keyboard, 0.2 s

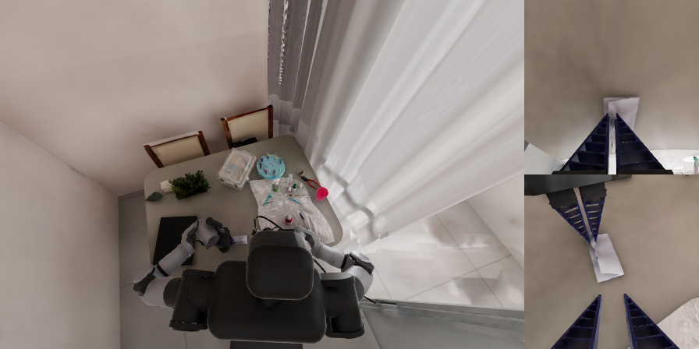R -51 1196 247, -75 64 16, 20 0 98, 29. L -172 1218 235, 26 96 3, -10 0 99, 9. Camera 1239, -1 88 47, 100 1 0

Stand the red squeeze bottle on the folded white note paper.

L> f2 s1 x9
